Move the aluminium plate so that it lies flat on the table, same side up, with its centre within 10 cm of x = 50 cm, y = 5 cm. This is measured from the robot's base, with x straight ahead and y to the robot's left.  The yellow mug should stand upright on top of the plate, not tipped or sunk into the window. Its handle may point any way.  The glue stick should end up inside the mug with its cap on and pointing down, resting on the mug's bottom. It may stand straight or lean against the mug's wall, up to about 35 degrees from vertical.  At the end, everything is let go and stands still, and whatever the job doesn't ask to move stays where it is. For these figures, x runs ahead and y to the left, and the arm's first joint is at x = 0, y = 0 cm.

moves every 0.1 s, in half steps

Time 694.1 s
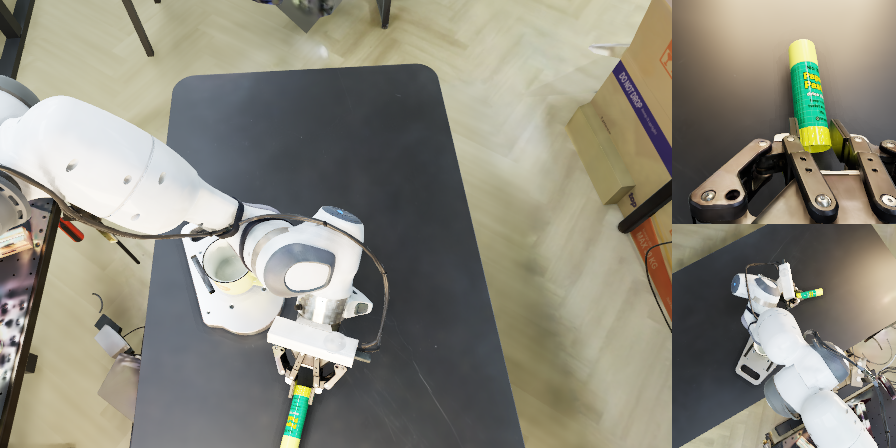C562 R485720276481570431404500526029e403598320

R496518502
R496518502
R491502504
R485486505
R480458509508500498490
R474430516513500499490
R466402527523498498490
R458378533532498498490
R446374545545496497490
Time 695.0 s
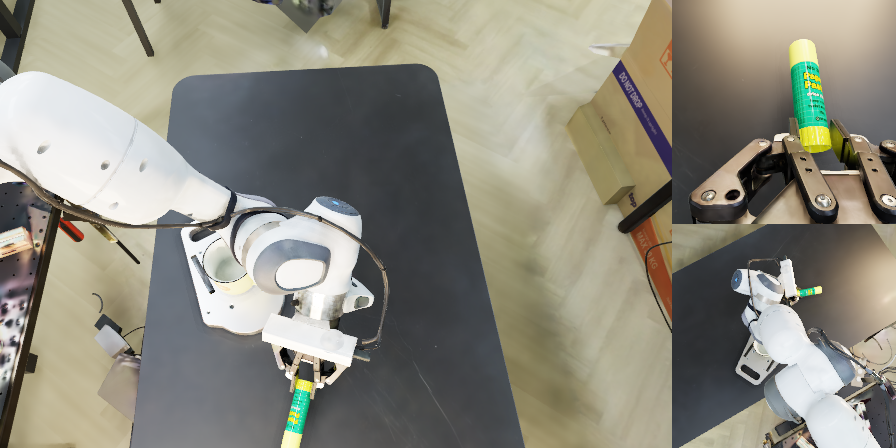C562 R486711278485577438404502526029e401586319

R436376553554494497490
R427384562558490498490
R422390566561488499490
R417396573560486497490
R417402578557486496490
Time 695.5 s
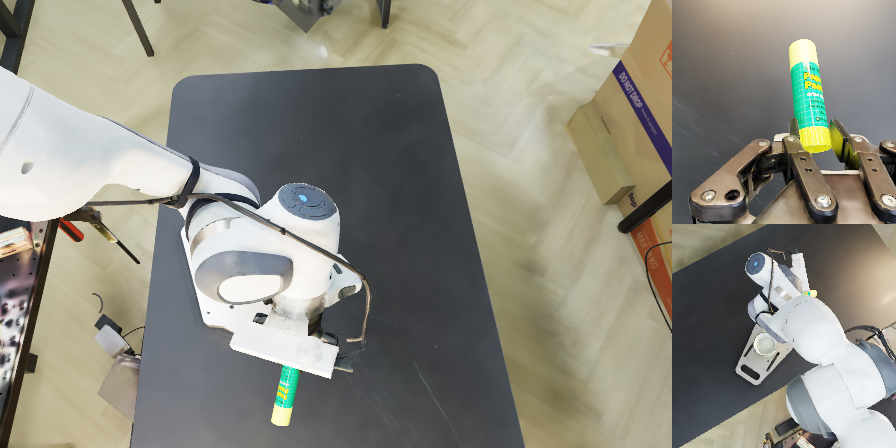C562 R481694287490594467403499525029e392561308

R416408580557484496490
R415412583557484494490
R416416585556484492490
R415418583553484491490
R415420583552482489490
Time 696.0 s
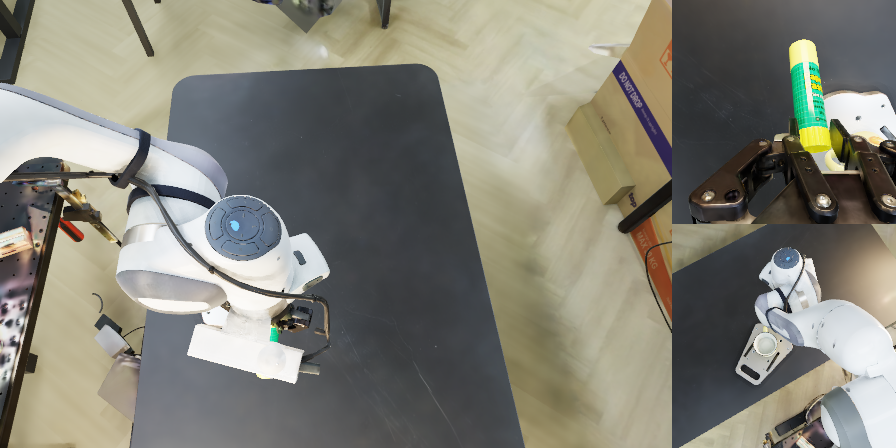C562 R472682301496600503402495522029e380546298

R417422582552482489490
R418422579550482488490
R419424579550482488490
R421428578549482487490
R420434580547482487490
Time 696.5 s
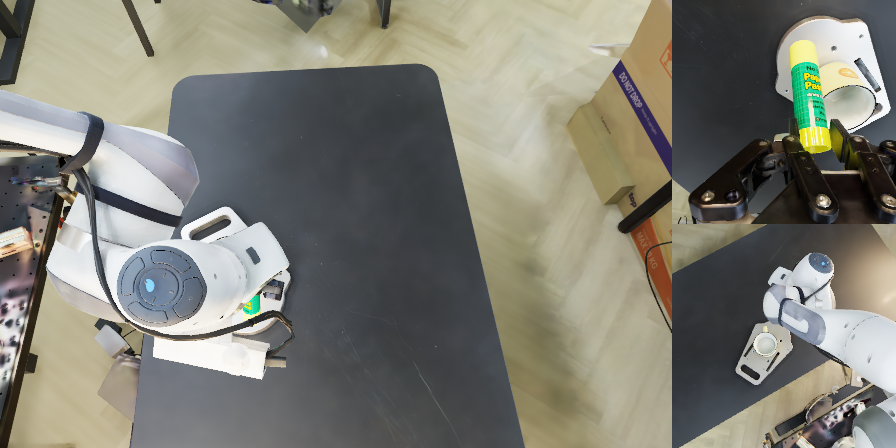C562 R464671315503592538402496517029e369538292

R418448581545482488490
R421460578542482490490
R429472566533484491490
R435480556527484492490
R443484548521484493490
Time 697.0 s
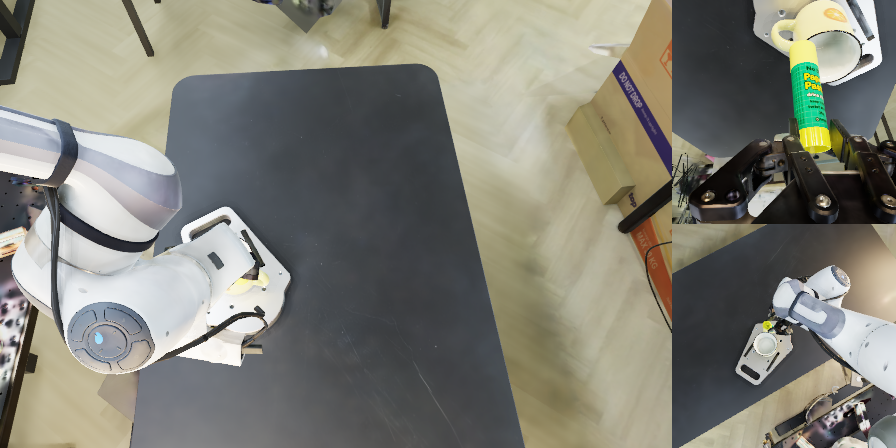C562 R457667325506580560401498514029e365536289

R448486546519486494490
R453488541515486493490
R458488537513486494490
R459490534513486494490
R460492534513486494490
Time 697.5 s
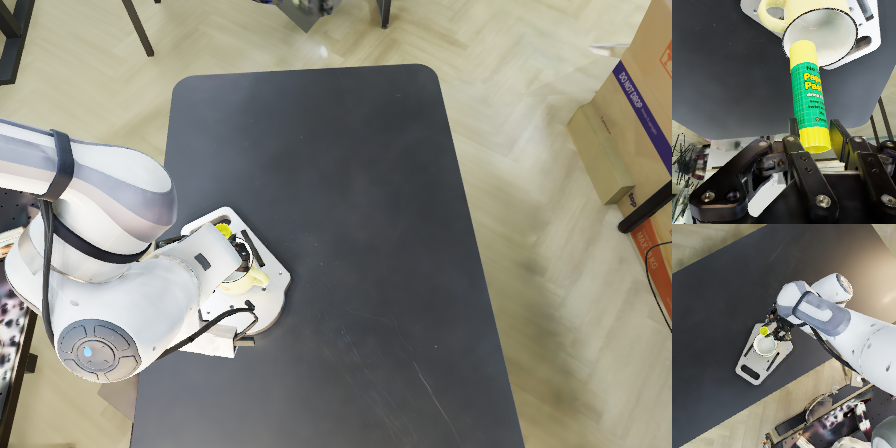C562 R453667330507574567401499512029e364535288

R460494534513488494490
R463496530511488495490
R468494526507488497490
R471492522505488496490
R474490521505488496490
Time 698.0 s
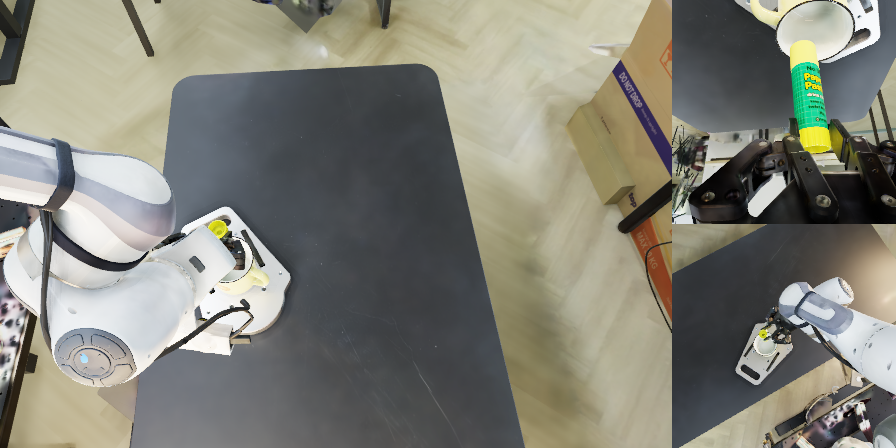C562 R452667332507572569401499512029e364536287

R473490519505488496490
R473490519503488497490
R478492514501490497490
R484492507501494497490
R490492502
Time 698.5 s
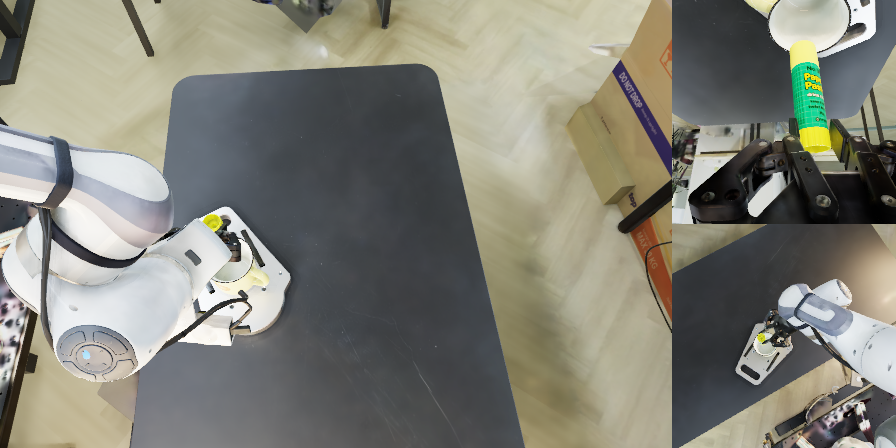C562 R449667334505570571400500507029e364536287

R492494497
R496494495
R499496498
hold
hold
